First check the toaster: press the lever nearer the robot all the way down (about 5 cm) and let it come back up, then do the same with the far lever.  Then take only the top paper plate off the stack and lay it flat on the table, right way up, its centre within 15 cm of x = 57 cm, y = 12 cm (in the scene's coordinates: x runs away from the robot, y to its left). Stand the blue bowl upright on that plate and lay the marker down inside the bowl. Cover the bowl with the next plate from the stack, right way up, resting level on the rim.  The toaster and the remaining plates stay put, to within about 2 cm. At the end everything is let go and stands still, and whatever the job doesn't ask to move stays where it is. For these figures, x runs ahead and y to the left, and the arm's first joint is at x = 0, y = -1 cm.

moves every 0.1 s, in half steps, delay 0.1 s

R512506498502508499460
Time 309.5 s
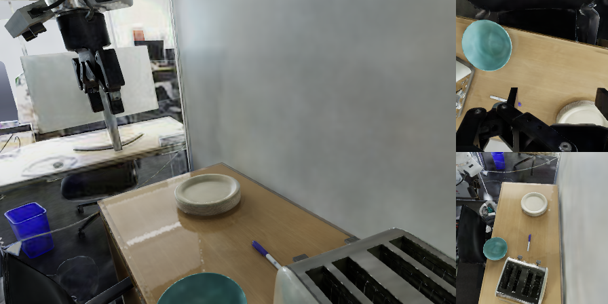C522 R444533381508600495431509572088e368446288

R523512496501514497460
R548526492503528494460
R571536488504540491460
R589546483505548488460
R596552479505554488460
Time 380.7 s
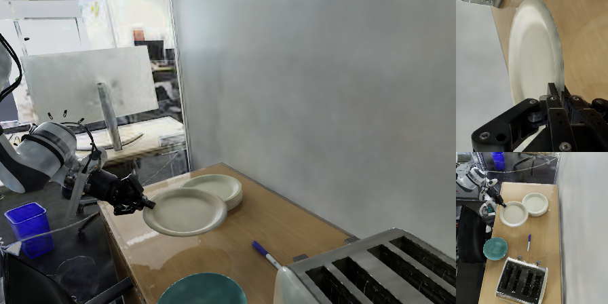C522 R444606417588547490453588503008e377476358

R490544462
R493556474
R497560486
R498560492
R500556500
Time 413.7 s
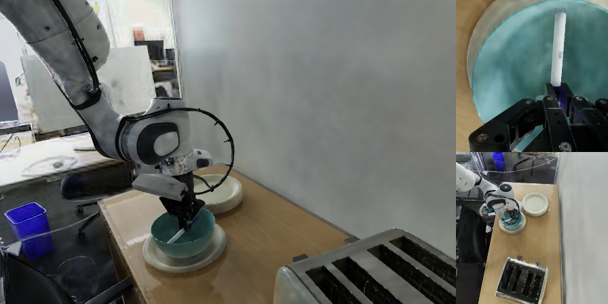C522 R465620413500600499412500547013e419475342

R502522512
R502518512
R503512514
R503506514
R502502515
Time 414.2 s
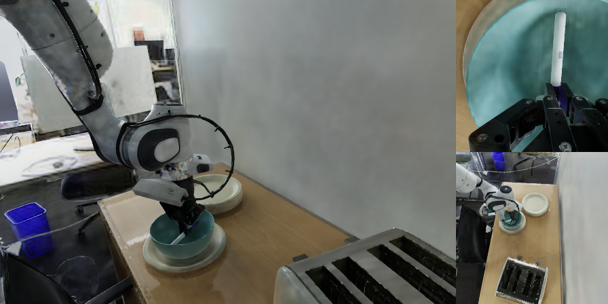C522 R465623413500600499412500548013e420476343

R502502515
R501500513
R501502511
R499502507
hold
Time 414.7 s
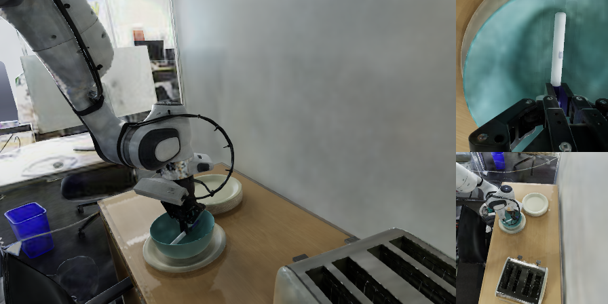C522 R465623415500600499412501548013e420477344

hold
hold
R498498496
R498498496
R498498496
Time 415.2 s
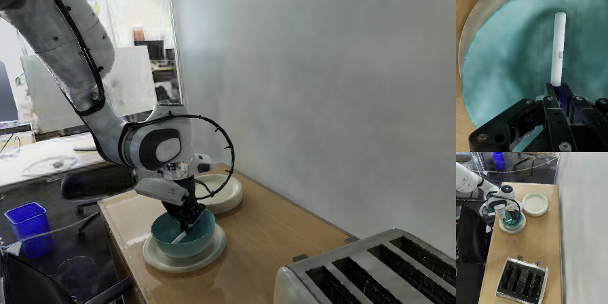C522 R466624415500600499413500549013e420478344

hold
hold
hold
hold
R499496498500498500516
R499496498500498500516
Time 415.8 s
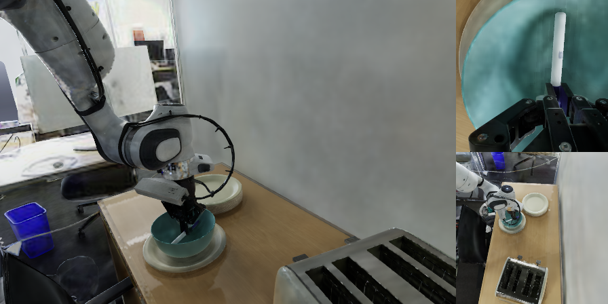C522 R465624415500600499413500549013e420478344

R499496498500498500516
R499496498500498500508
R499476498
R499456498
R500424500
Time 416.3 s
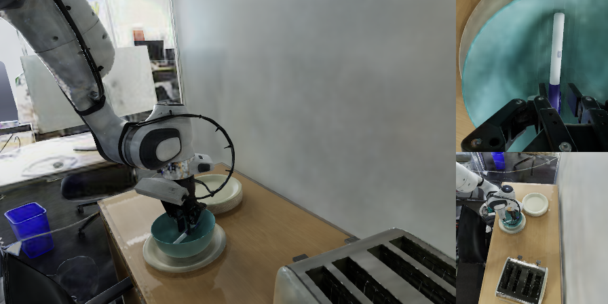C522 R466623415500600499413500549030e419476343

R497396499
R495394498
R492400493
R490434490
R488468486
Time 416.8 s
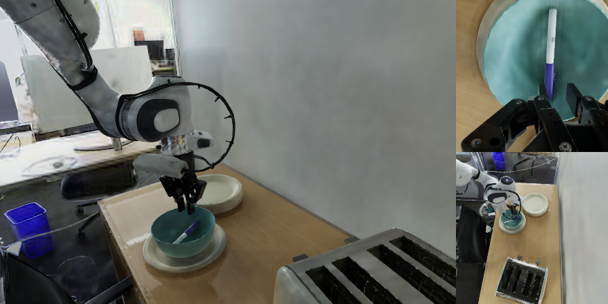C522 R467607417500600498413501549030e416470340

R489492483
R490504485
R491504489
R493502492
R497500495
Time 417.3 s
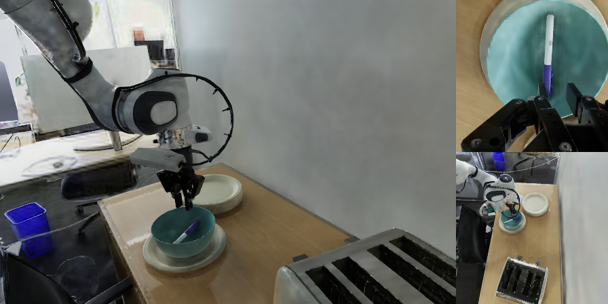C522 R466605415500600498413501549030e414468338

R498498496
hold
R499496503
R500498504
hold
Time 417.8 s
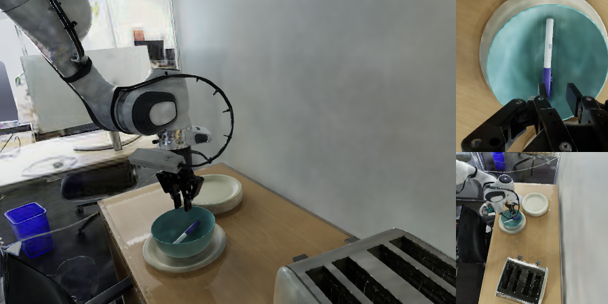C522 R465604415499600498412500548030e414467337

hold
hold
hold
hold
R518502515504502498470
